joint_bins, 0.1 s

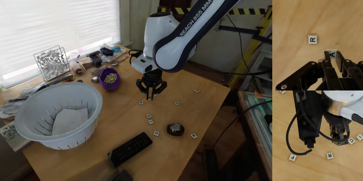R joints 18 26 -21 -128 19 153 -117, 542 -44 60, 1 0 -100, -98 -17 -1, 17. Camera 478 464 516, 19 -75 -64, -97 -26 2

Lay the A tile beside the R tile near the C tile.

128 130 128 131 128 127 130 0
